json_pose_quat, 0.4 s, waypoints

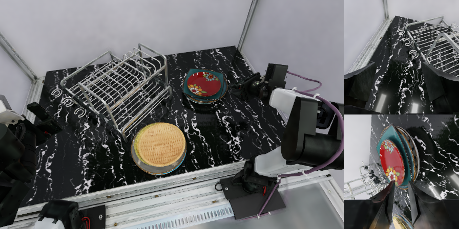R 363 -362 122, 81 10 -57, -51 -36 -78, 23. L 230 324 282, 95 26 -15, 28 -95 10, 87. Camera -120 2 716, 56 -11 -82, -20 -98 0
{"right": {"position": [0.363, -0.362, 0.122], "rotation": [0.295, -0.744, 0.483, -0.355], "gripper": 0.023}, "left": {"position": [0.230, 0.324, 0.282], "rotation": [0.055, -0.746, -0.140, -0.649], "gripper": 0.087}}

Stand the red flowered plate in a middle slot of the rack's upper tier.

{"right": {"position": [0.399, -0.330, 0.081], "rotation": [0.319, -0.736, 0.453, -0.388], "gripper": 0.022}}
